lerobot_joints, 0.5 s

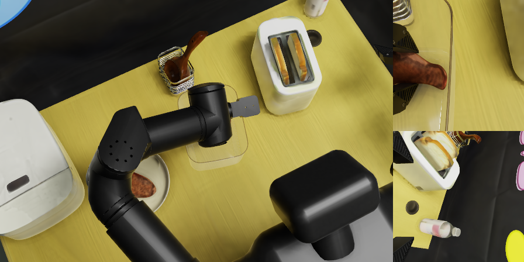R joints 12 -33 -53 -146 6 82 86, 373 -435 266, 74 34 -58, 41 -91 -1, 108. L joints 78 163 62 -108 59 60 -8, 437 -2 28, 33 -9 -94, -90 25 -35, 48. Camera 27 241 1360, 28 -14 -95, -45 -89 0
{"right_j1.pos": 11.5, "right_j2.pos": -32.9, "right_j3.pos": -53.2, "right_j4.pos": -145.6, "right_j5.pos": 6.0, "right_j6.pos": 81.9, "right_j7.pos": 85.9, "right_grip.pos": 100, "left_j1.pos": 78.4, "left_j2.pos": 163.3, "left_j3.pos": 62.3, "left_j4.pos": -108.4, "left_j5.pos": 58.6, "left_j6.pos": 60.2, "left_j7.pos": -8.0, "left_grip.pos": 45}

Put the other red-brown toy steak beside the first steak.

{"right_j1.pos": 11.5, "right_j2.pos": -32.9, "right_j3.pos": -53.2, "right_j4.pos": -145.6, "right_j5.pos": 6.0, "right_j6.pos": 81.9, "right_j7.pos": 85.9, "right_grip.pos": 100, "left_j1.pos": 78.1, "left_j2.pos": 162.4, "left_j3.pos": 64.2, "left_j4.pos": -109.8, "left_j5.pos": 57.5, "left_j6.pos": 62.1, "left_j7.pos": -10.0, "left_grip.pos": 58}
